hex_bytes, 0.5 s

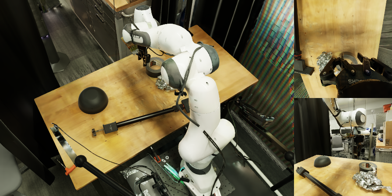R -23 1108 999, -3 99 -12, -49 9 87, 57. Camera 1210, 0 83 56, 100 0 0

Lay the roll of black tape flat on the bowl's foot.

58D85386277974E5D1549
